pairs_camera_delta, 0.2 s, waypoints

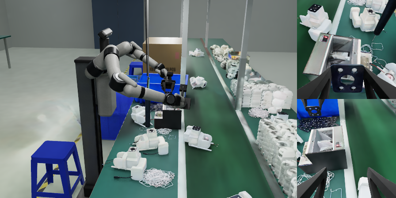R 207 29 1751, 16 8 98, 98 12 -17, 58. L 141 -50 2012, -1 75 -66, -100 -7 -6, 44. Camera 870, 0 -94 -34

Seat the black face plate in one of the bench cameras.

R: position x=-9 y=-13 z=+6 rotation rx=+5.3 ry=+0.5 rz=-2.0 grip=+1 | L: position x=+3 y=-8 z=-32 rotation rx=-7.4 ry=+1.3 rz=-0.9 grip=-5
